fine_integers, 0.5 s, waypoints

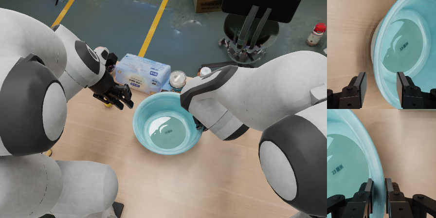R 362 -23 93, 5 32 -95, 4 -95 -32, 12. L 342 243 156, 3 -49 -87, 6 -87 49, 34. Camera -109 -14 968, 49 13 -86, 26 -97 0
36197,-2320,9253,-28178,-431,-845,1176,34219,24263,15619,26279,829,192,3374

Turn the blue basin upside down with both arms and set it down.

36180,-2299,9270,-28176,-447,-839,8,34971,23945,13563,26312,653,158,3393
